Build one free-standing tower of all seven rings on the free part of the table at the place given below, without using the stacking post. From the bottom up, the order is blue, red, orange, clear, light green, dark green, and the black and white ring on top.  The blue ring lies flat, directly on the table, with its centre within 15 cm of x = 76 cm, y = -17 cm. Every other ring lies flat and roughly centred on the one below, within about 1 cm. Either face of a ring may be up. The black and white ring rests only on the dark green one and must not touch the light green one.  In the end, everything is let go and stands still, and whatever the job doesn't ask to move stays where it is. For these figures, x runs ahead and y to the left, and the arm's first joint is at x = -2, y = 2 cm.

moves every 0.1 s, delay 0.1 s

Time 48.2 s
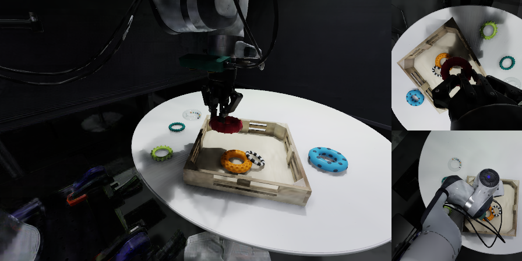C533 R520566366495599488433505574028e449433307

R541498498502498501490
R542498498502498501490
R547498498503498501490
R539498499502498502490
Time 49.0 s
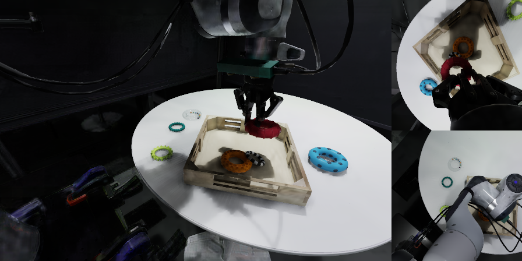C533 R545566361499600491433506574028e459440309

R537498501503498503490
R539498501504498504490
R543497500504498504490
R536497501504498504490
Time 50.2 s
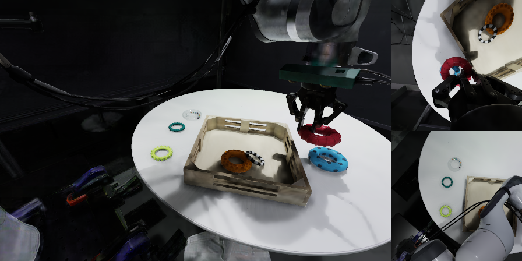C533 R580567354502600495433505574028e477457310

R527511505505498504490
R518515507504498504490
R513517508504498504490
R510515508504498504490
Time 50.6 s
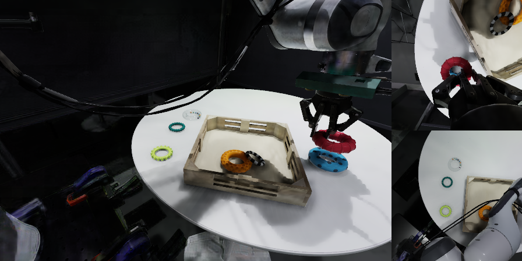C533 R589572352503600496433505574028e482465310

R508512508504498504490
R507508507505498504490
R505504506505498504490
R503503506505498504490
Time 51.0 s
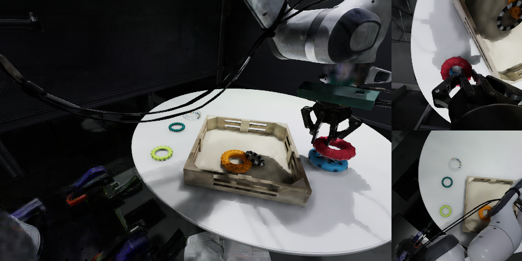C533 R591577353503600496433505574028e485470311

R501503507504498504490
R499502507504498504490
R498502508504498504490
R498501507504498504490
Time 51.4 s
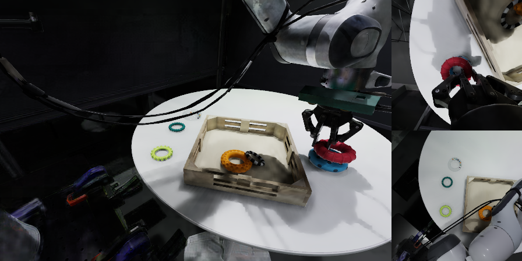C533 R592579352503600496432505574028e486472311

R498499507505498503490
R498497507505499503490
R499496508505499503490
R499495508505499503490
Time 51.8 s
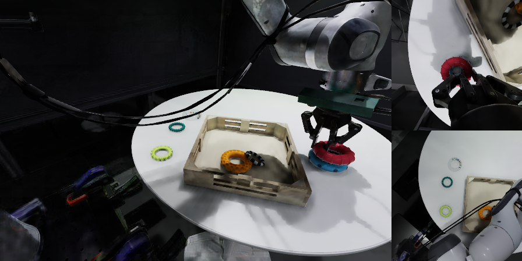C533 R592580352502600496432505574028e486473311

R499495507505499503490
R499496506504498503490
R498498503502499503490
R498499502
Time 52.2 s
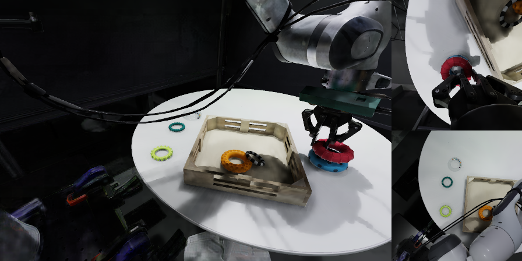C533 R592579354501600499432501573028e486473310

hold
hold
hold
hold
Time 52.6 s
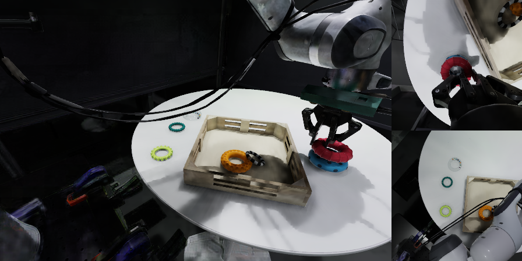C533 R592579354499600500432500573028e487474310

hold
hold
hold
R500499499500500499525
R500499499500500499525
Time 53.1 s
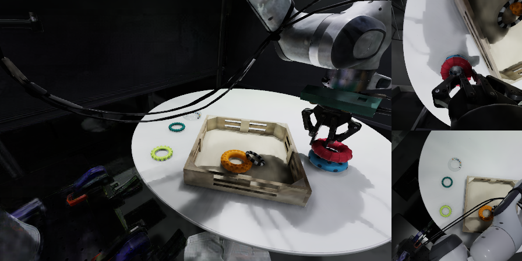C533 R592579354499600500432500573028e487474310

R500499499500500499525
R500499499500500499517
R500499499500500499509
hold
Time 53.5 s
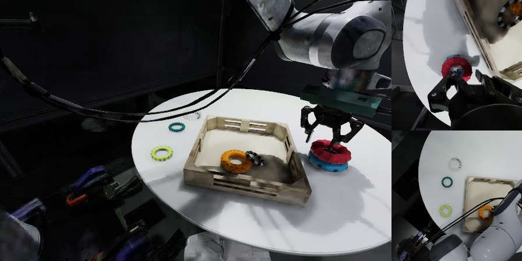C533 R592579354499600500432500573053e487474310

hold
hold
hold
R499500498
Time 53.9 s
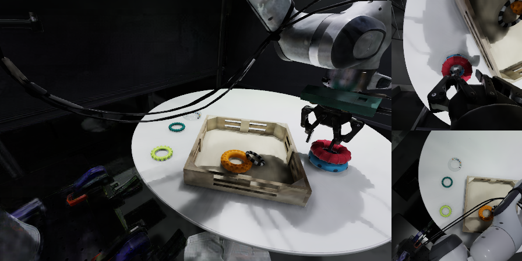C533 R592579355500600500432500573053e487474310

R498500498
R498499498
R494482498
R489465499
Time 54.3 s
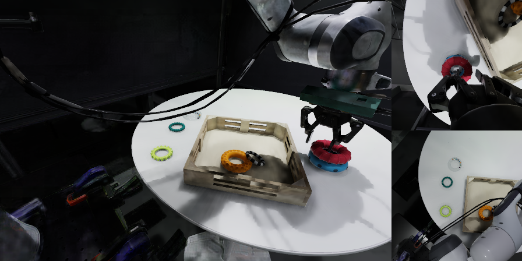C533 R592579354500600500432500573053e486472310

R475464498
R461469498
R449479497
R458489497
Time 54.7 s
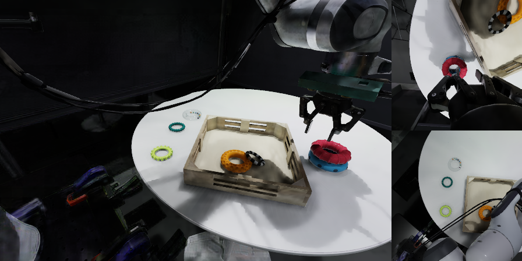C533 R587570354501600501431500572053e482464309

R456497496
R455501495
R451504495
R460502496
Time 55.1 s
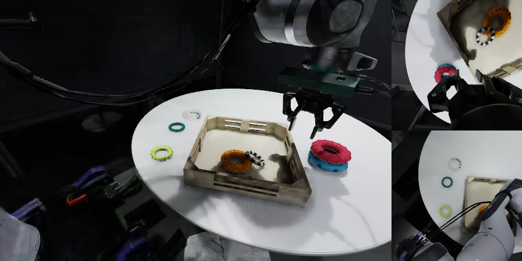C533 R574569354499600501430499572053e475453307

R459500496
R458499496
R454499496
R464498497
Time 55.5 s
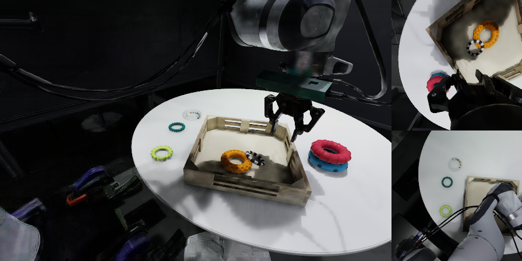C533 R562571353499600501431499572053e469446306

R463498498
R462498498
R458500498
R467499499
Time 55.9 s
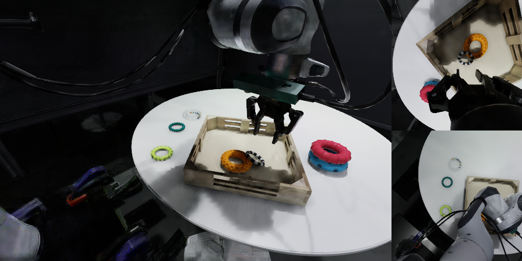C533 R549572353498600501431498572053e462440305

R466499499
R466500499
R466501499
R469500500
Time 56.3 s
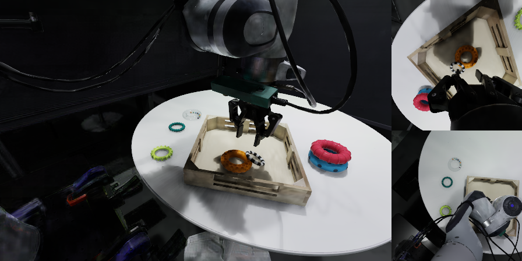C533 R537573352498600501431498572053e457436303

R478503501
R486506502
R492508503
R497508504
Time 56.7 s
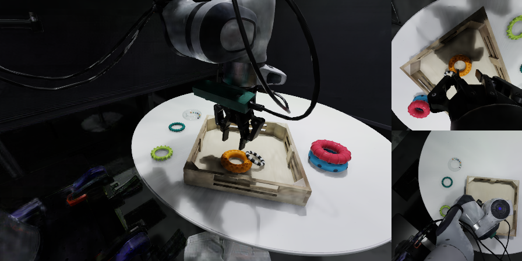C533 R528576351498600500431499572053e453433302

R499507506
R501506507
R502506508
R502506508
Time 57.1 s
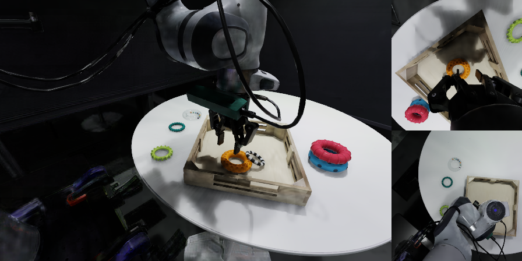C533 R525578350499600500431499572053e453433303

R503506508
R505505508
R507503508
R508502509
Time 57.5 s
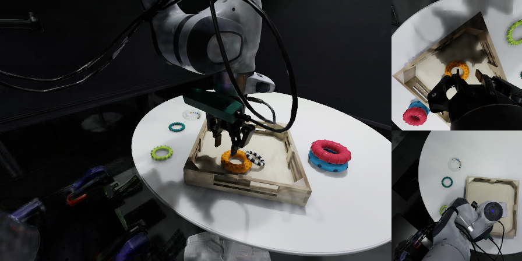C533 R523580350499600500431499573053e452433303

R509501509
R509501509
R509501509
R509501509
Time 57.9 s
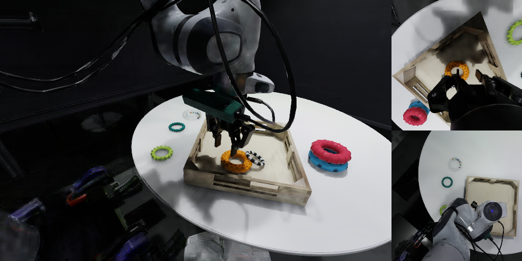C533 R523580350499600500431499573053e452433303

R508502507
R507503505
R504503502
R502502500
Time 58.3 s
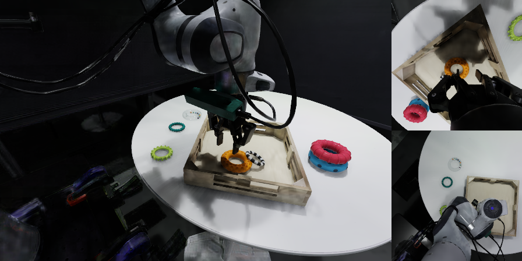C533 R525580352501600500432500573053e453434304

hold
R499499498
R499498498
R499498498
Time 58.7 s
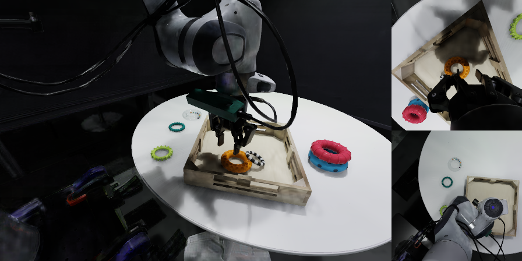C533 R526581352500600500432500573053e454435304

R499498498
R499498498
R499498498
R499498498
R499498498
R499498498
R499498499
R499498499
R499498500
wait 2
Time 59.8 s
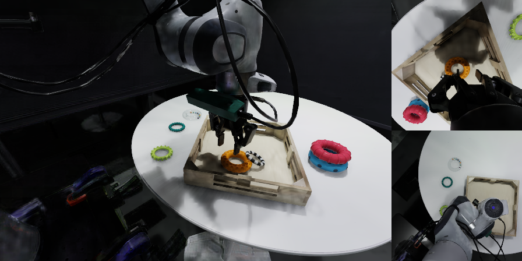C533 R526580352500600500432500573053e454435304

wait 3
R500509501
R501518502
R501525502
R502530502
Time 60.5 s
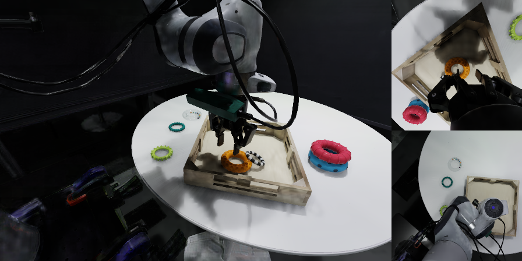C533 R525581351500600499432500573053e454435304

R505525504
R506518505
R507511505
R508507506
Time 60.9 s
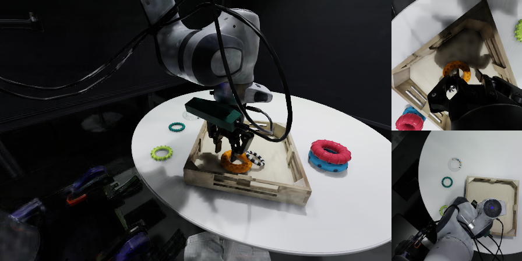C533 R524586351498600498432500573053e457437306

R508506506501500499460
R508506506501500499460
R507506505501500499460
R505506503501500499460
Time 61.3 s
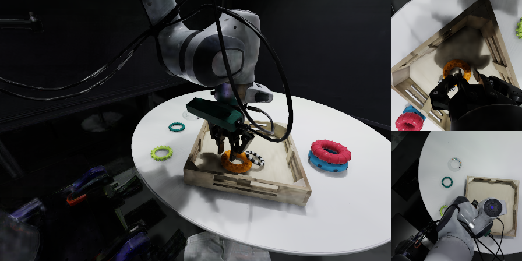C533 R525586352499600499432500573036e457438307

R502504502501500500468
R500502500500500500477
R500500500500500500485
R500500500500500500485
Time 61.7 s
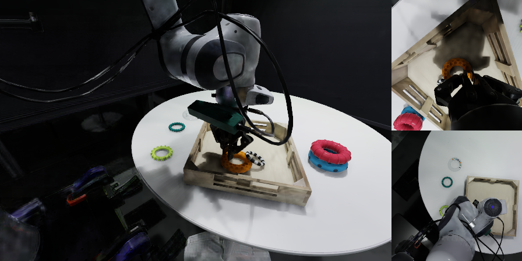C533 R526588352500600499431500573015e458438307

R500499500500500500485
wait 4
R497492499
R494485499
R487482498
R479480497
R474477496
R472474495
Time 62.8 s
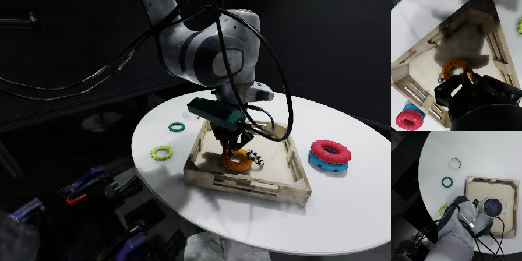C533 R526586353501600500431500573015e457438307

R482462495
R492451495
R509453495
R522460495
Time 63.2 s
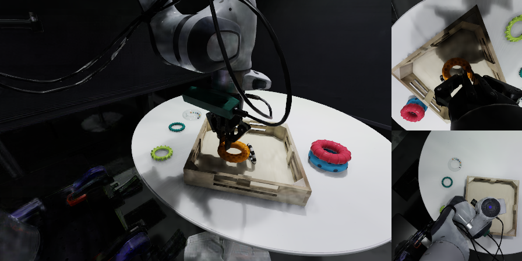C533 R524577353501600501431500572015e452433303

R532470494
R539482494
R543490496
R545496499
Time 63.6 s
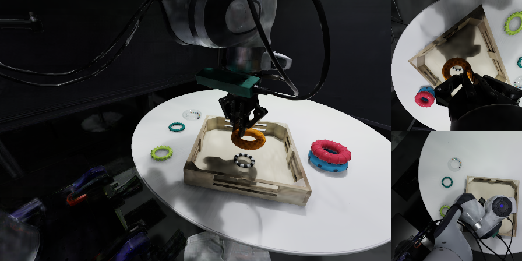C533 R534568353502600501432501573015e451432301

R547500501
R548501503499500503490
R548501504499500503490
R548500504500500503490
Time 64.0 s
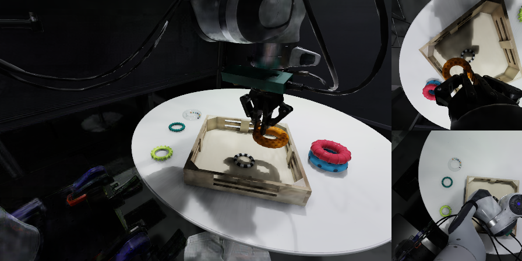C533 R548566352502600500432502573015e458437303

R548499505
R547498505
R548498505
R549498505
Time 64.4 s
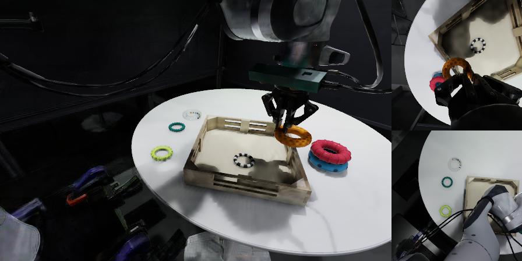C533 R562566352502600500432501573015e466443305

R548498506
R549500506
R549501507
R546502507
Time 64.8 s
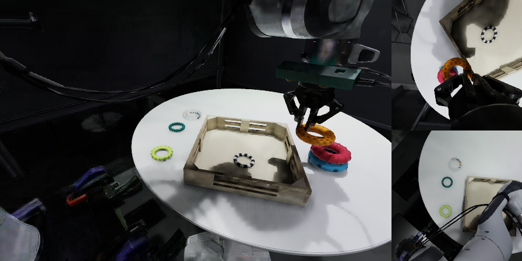C533 R576565352502600500432501573015e474451306

R535502507
R527507507
R520511507
R516513507
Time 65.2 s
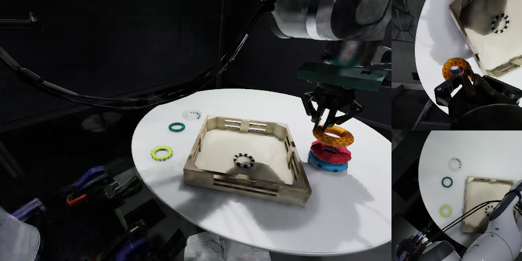C533 R587566352502600500432501573015e481461308

R513512506
R511510505
R509507505
R505503505
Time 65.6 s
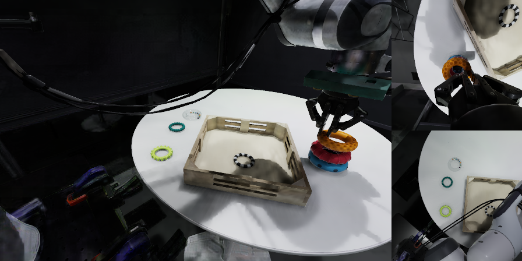C533 R592570353502600500432501573015e484467309

R502503505
R499504505
R497504504
R496504504
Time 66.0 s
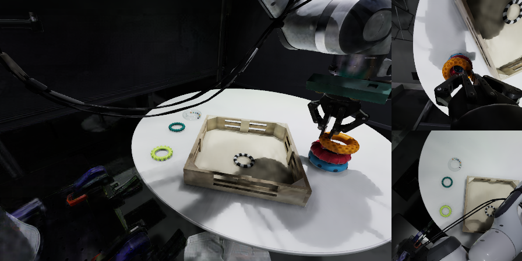C533 R593572353502600500432501573015e485470309

R496503503
R497501504
R497500504
R497499504
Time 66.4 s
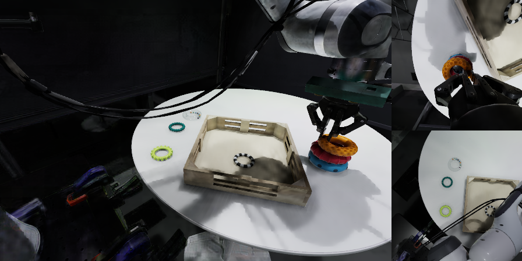C533 R593574353501600500432501573015e486471309

R497498504
R497498504
R497498504
R497498503
R498499502
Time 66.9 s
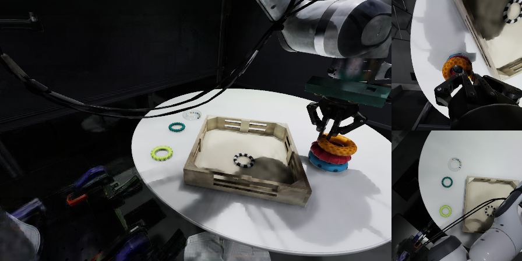C533 R593573353500600501432500573015e486471309

hold
hold
hold
hold
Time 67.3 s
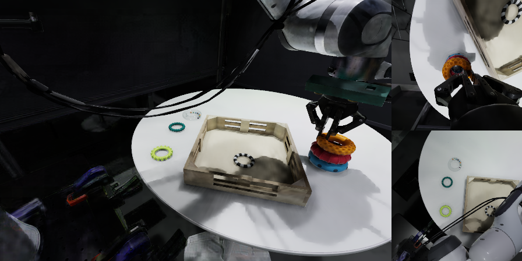C533 R593573354499600501431499573015e486471310

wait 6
R498500500
R497501501
R497501501
R497501500
R497501500500500500534
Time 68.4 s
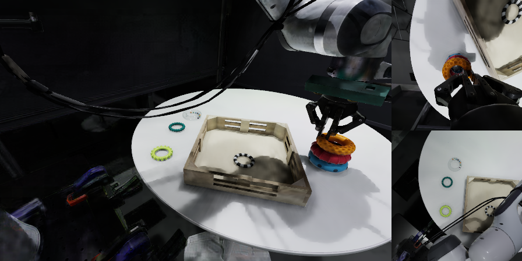C533 R593573354500600500431500573015e486472310

R497501500500500500534
R497501500500500500533
R497501499500500500525
R498500499500500500517
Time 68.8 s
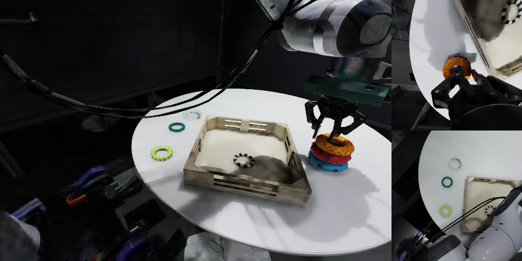C533 R592574354499600500431500573036e486472310

R499499499500500500508
hold
hold
hold
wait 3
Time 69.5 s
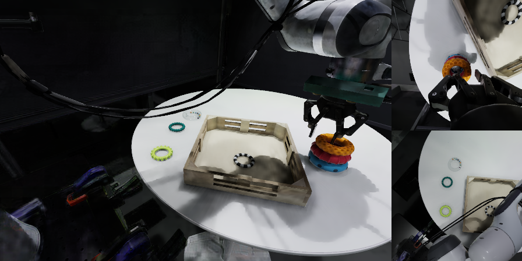C533 R592574354499600500431500573049e486471310

hold
R495484504
R490469507
R478468516
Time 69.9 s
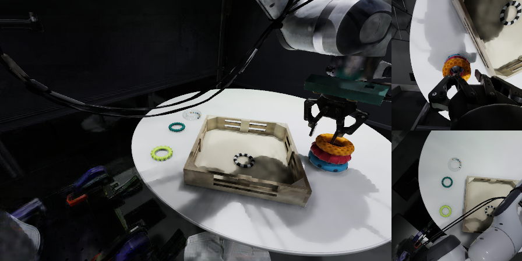C533 R592572354500600500431500573049e485470310

R466473522
R457482526
R465492519
R466499518
